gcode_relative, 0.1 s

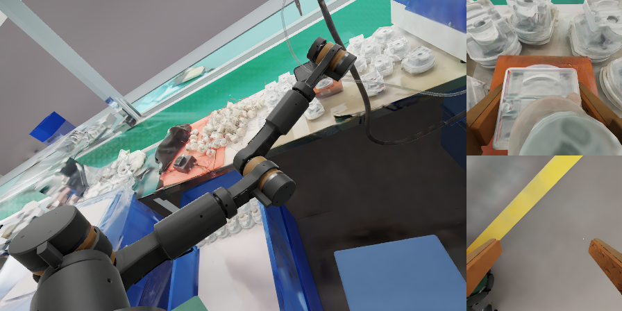R 358 -433 -393, 24 -3 -97, 0 -100 4, 72. L 905 501 50, 53 47 -71, 66 -75 0, 45. Base. Head 53 59. Camera 332 36 511, 24 76 -61, 61 -60 -51

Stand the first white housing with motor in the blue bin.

T2 G91 G1 X-1.5 Y0.5 Z0.4 A0.0 B0.4 C0.0 S39.1
